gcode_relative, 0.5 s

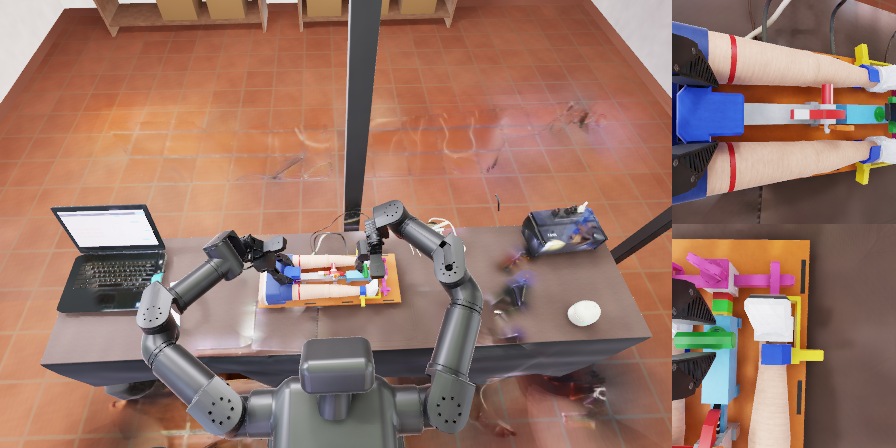R 497 -136 106, 0 0 -100, -3 100 0, 27. L 492 146 101, 1 -50 -87, -100 0 -1, 52. Camera -82 -1 1339, 53 -2 -84, -4 -100 0

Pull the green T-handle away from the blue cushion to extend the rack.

T1 G91 G1 X-0.1 Y-0.5 Z-4.5 A0.0 B0.0 C0.0 S26.4
T2 G91 G1 X0.0 Y0.0 Z0.0 A0.0 B0.0 C0.0 S40.6
